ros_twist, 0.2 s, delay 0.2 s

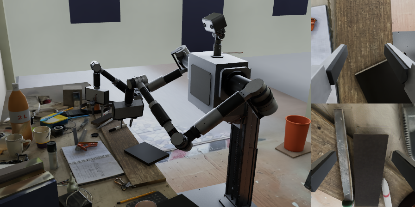R 641 -411 87, 5 2 -100, 63 -78 1, 66. L 552 -56 143, 0 -43 -90, -100 0 0, 43. Base. Camera 936 1500 849, -31 -89 -34, -94 33 0

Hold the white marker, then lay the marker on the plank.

right_twist: {linear: {x: -0.191, y: 0.151, z: -0.015}, angular: {x: 0.26, y: -0.40, z: -0.31}}
right_gripper: {position: 0.043}
left_twist: {linear: {x: 0.000, y: 0.000, z: 0.000}, angular: {x: 0.00, y: 0.00, z: 0.00}}
left_gripper: {position: 0.044}
cmd_vel: {linear: {x: 0.000, y: 0.000}, angular: {z: 0.00}}
